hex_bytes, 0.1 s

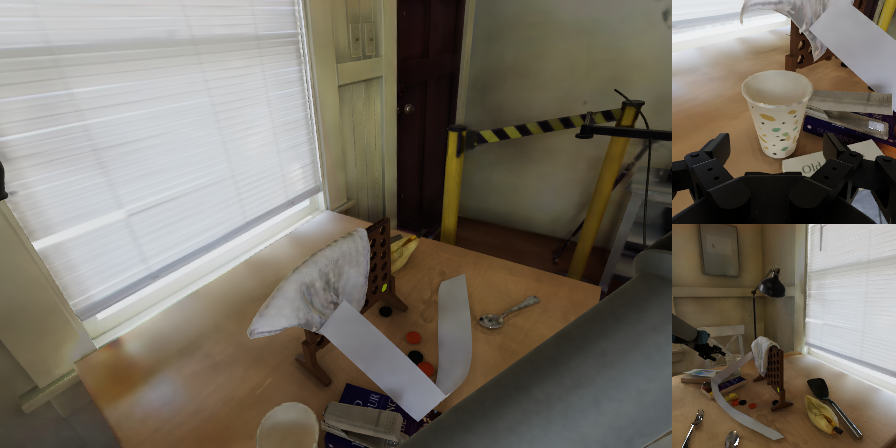R -105 479 177, -8 42 90, 100 0 9, 85. Camera 581, -5 48 88, 100 10 0

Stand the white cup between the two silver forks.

8047FB8C2800800800000
